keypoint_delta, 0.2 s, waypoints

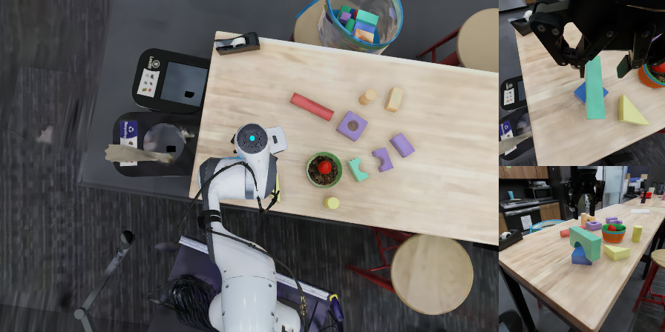R 12 1240 135, 2 100 1, 87 -1 -50, 60. Camera 1412, 0 100 8, 100 0 0

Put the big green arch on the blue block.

R500499503499498493491500499
